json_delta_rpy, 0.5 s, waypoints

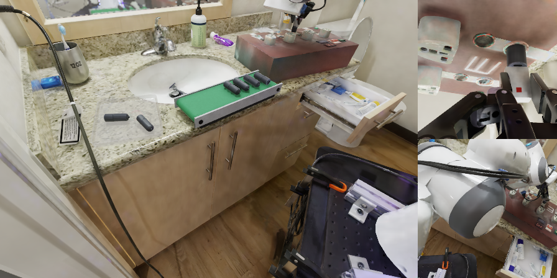R 678 410 139, 62 -19 -77, 29 96 0, 24. Camera -309 314 354, 65 30 -70, 45 -89 4

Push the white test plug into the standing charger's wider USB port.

{"arm": {"position": {"x": -0.3, "y": -0.3, "z": -2.6}, "rotation": {"roll": -0.2, "pitch": 0.2, "yaw": -0.1}, "grip": 0.40}}
